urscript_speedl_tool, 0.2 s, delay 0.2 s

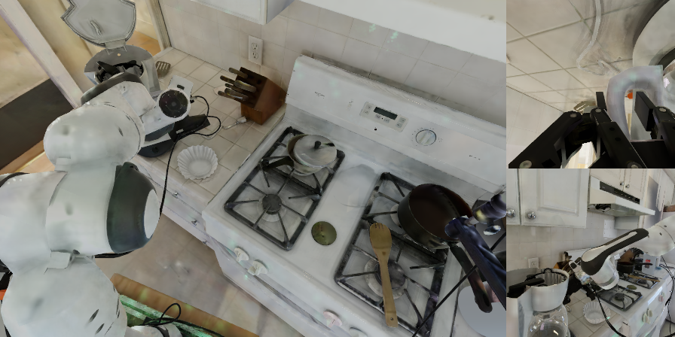R -293 659 711, -28 67 69, -87 13 -48, 35. Camera 779, 0 83 55, 100 0 0

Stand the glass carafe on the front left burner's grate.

speedl(in_tool([0.003, -0.001, -0.002, 0.00, 0.00, 0.00]), a=5)
rq_move(154)
